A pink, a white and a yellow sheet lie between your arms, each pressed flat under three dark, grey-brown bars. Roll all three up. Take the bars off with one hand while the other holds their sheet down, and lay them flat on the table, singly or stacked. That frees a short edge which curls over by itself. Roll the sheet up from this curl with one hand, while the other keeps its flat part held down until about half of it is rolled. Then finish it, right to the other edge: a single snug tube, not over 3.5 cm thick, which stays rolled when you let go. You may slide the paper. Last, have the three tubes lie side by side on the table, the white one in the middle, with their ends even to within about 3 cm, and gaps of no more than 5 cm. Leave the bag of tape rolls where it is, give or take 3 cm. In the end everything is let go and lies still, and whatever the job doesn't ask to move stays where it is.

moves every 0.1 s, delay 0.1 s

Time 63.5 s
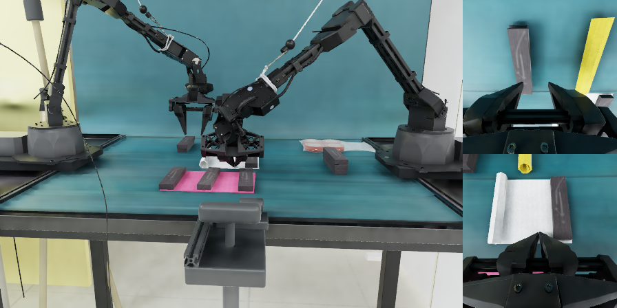C513 R502565485506570571600500492000 L473555535498600500600502491045

R503508499 L553494455501502500505
R503508499 L553494455
R503508499 L553493455
R503508499 L553494455501500498500
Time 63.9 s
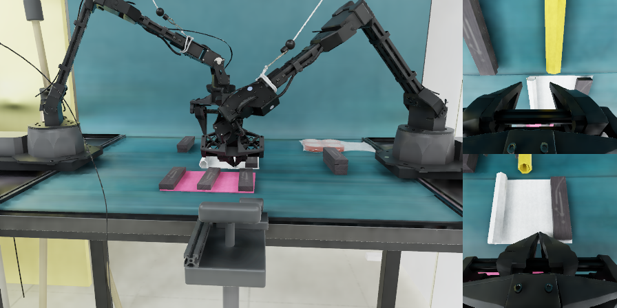C513 R502565485506570571600500492000 L490555520496600501599504490050

R503508500 L553493454501498497500
R503508500 L553493454501498496500
R503508499 L553492453501498495500
R503508499 L536492467501499496500
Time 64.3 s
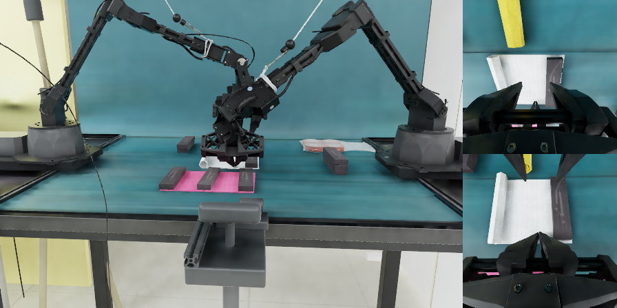C513 R502565485506570571600500492000 L507555506498600501600502493050

R503508499 L519491481
R503508499 L508490493
R503508500 L505490499
R503508500 L505490499
